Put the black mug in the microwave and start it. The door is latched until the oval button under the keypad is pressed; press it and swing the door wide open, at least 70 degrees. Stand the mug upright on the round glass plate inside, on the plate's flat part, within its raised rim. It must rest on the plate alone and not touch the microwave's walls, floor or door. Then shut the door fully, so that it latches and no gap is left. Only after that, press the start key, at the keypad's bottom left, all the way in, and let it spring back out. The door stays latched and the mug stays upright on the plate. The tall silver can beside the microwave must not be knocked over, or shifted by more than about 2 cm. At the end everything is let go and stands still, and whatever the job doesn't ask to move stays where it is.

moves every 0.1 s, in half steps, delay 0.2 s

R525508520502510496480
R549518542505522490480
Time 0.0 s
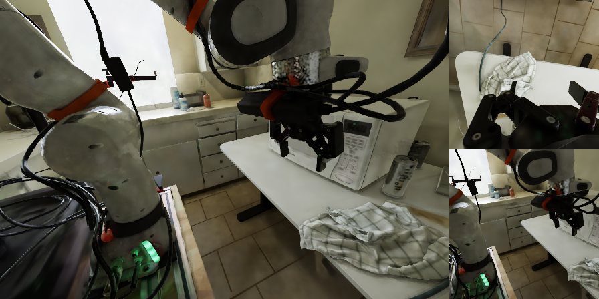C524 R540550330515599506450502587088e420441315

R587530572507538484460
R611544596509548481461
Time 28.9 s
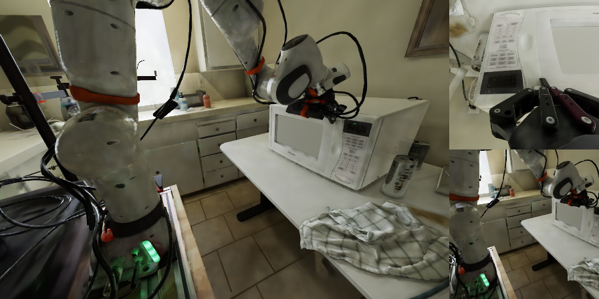C524 R603548401560576527460499592000e474448346

hold
hold
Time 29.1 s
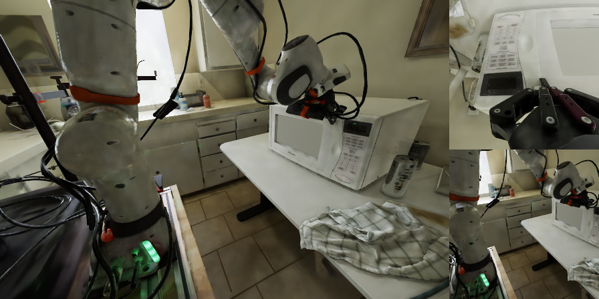C524 R603548401560576527460499592000e475448346

hold
R481518481
R463536461500504500500
R468578450498506500500
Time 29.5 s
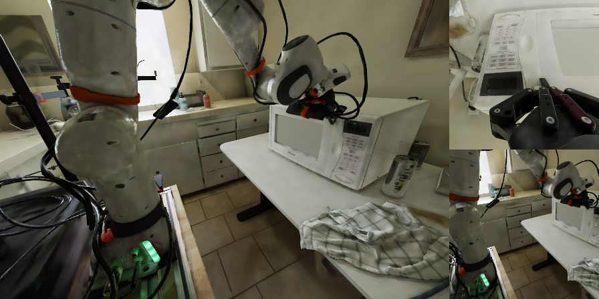C524 R603549401559576527460499592000e475448345

R476612444498506502500
R492642449498506502500
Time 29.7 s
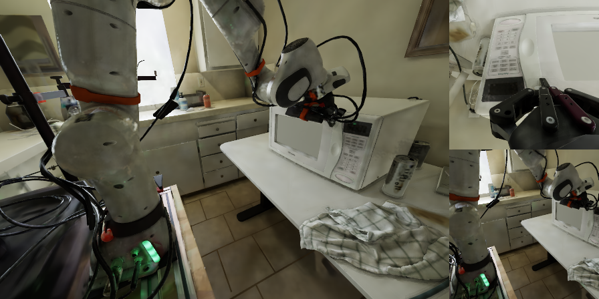C524 R601553398559577526461499592000e476449345

R511660455496506504500
R523664460496506502500
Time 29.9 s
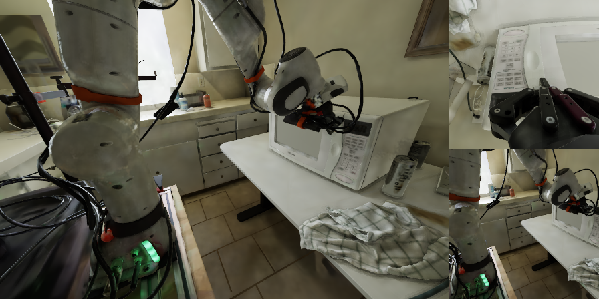C524 R598565393558578524464498593000e480451345

R531662466496504502500
R538636479
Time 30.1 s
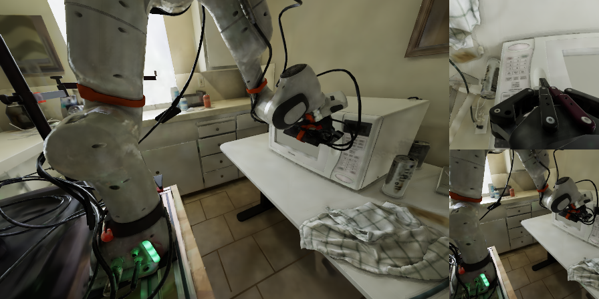C524 R599577389556580522466499594000e487456346

R543612487498502498500
R550586502
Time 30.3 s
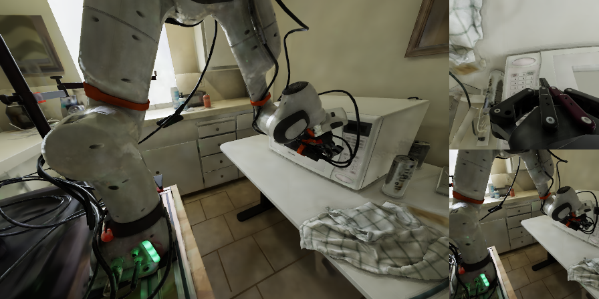C524 R599586387555581521466499594000e492461347

R557570514
R547544515
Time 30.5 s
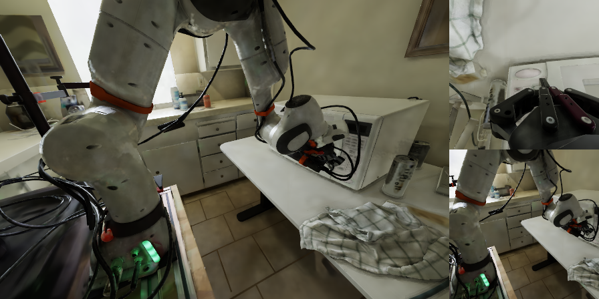C524 R602593386555581520467499594000e497466347

R535524511
R522510508
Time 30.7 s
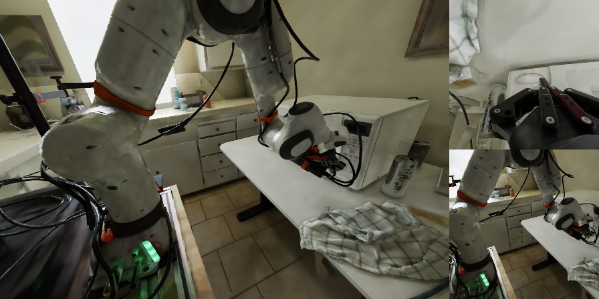C524 R605598388555581520467499594000e500470348

R514502503
R508500503
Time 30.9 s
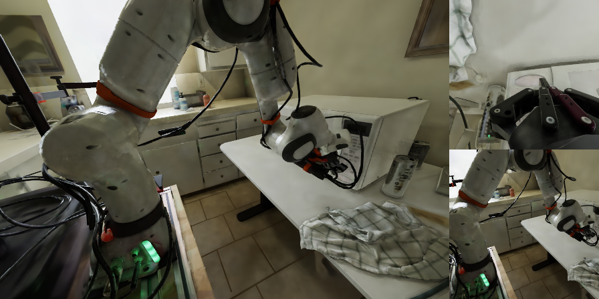C524 R606599388555581520467498595000e502472349

R506500500
R504502500
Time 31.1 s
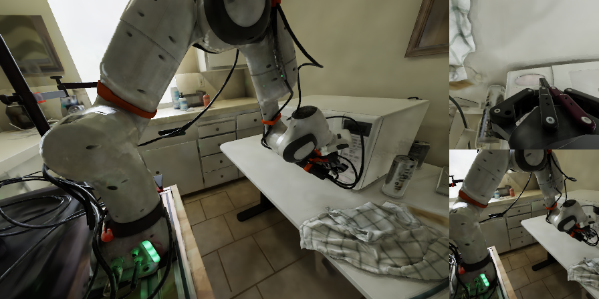C524 R607599388555581520467499595000e502472349

R502502498
R502502496
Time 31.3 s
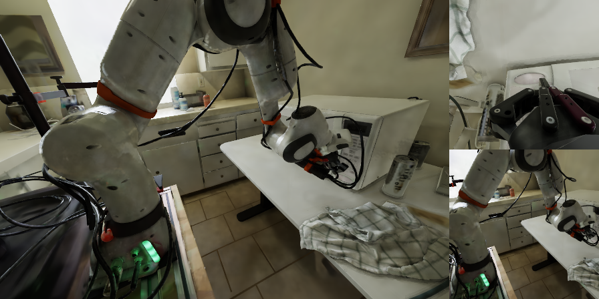C524 R607599389556580521467499594000e502472349

R502502496
R502500496
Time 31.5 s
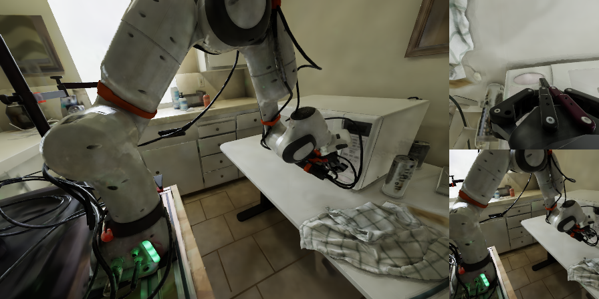C524 R607599389556580520467499594000e502473349

hold
hold
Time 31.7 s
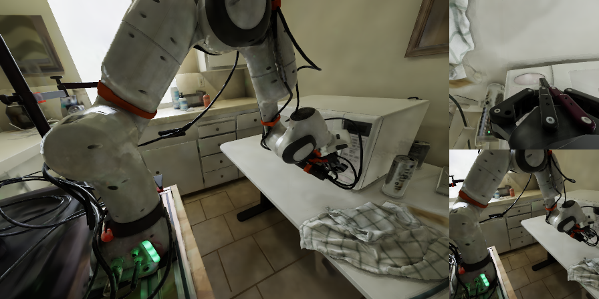C524 R607599389557580520467500594000e502473350

hold
hold
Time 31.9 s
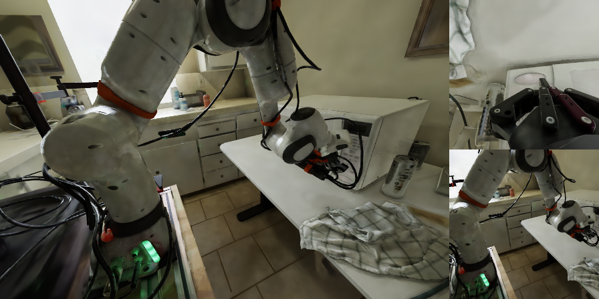C524 R608599388557580520467500594000e502473350

R506496500
R512490501
R516488503
R518486505
R518488507
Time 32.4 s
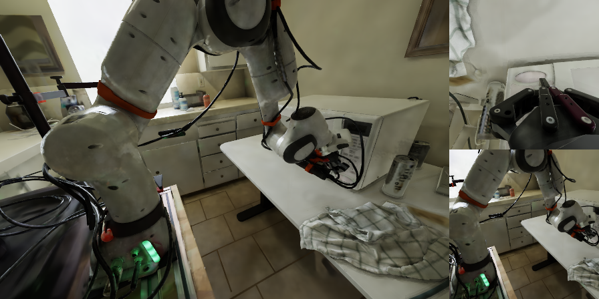C524 R609597389558579520467500594000e502473350

R518488507
R522486508
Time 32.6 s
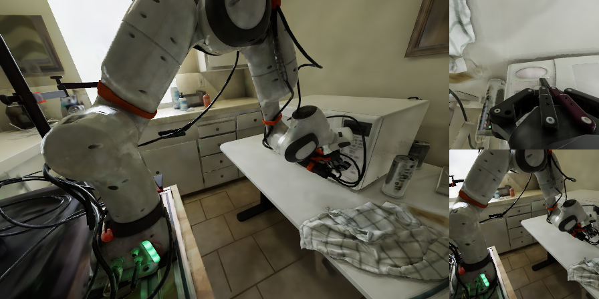C524 R610597389558579520467500594000e502473350

R525482510
R525480512
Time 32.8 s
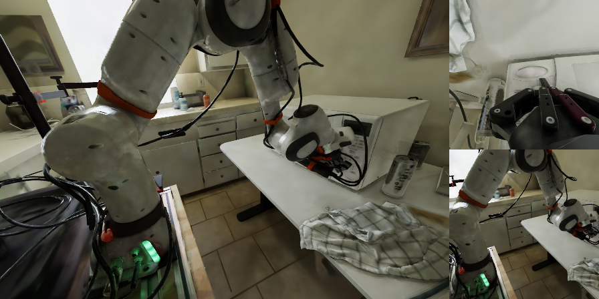C524 R610597389557580520467500594000e502473350

R525478512
R525478512
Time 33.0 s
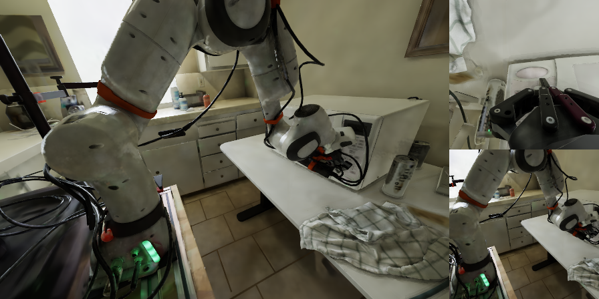C524 R611597389556580520467501594000e502473350

R525478512
R525478512
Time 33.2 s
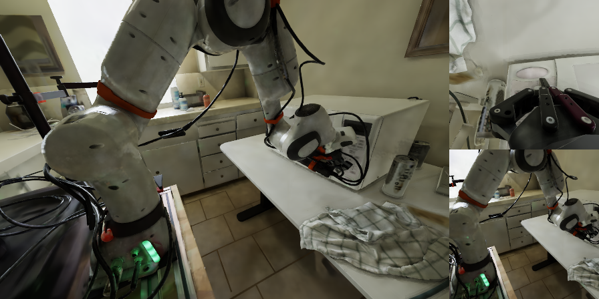C524 R610597389556581519466501594000e502473350

R525478512
R525478512
R525478512
R525478512
R525478512
R525478512
R525478512
R525478512
R504482504
R482488495
R459486485502500498514
R434484473502500500507
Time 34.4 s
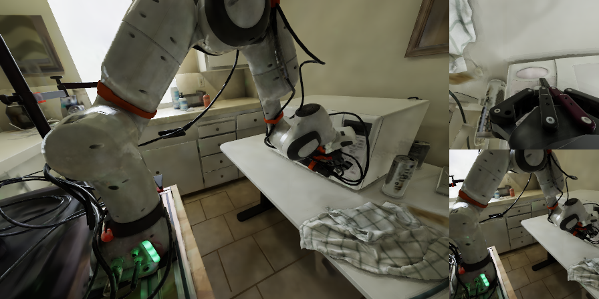C524 R610597388556580519467501594001e502473350

R414462466502500502540
R401438461502500504540
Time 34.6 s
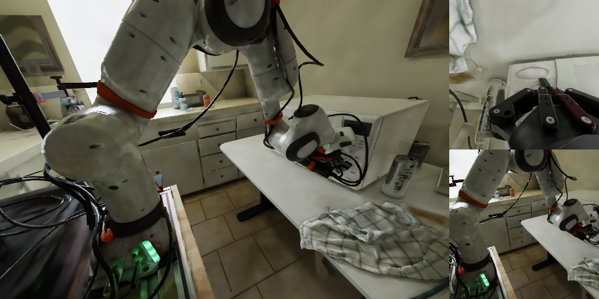C524 R609597387557580519467501594012e501472350

R402422463502500504540
R404416467502500504540
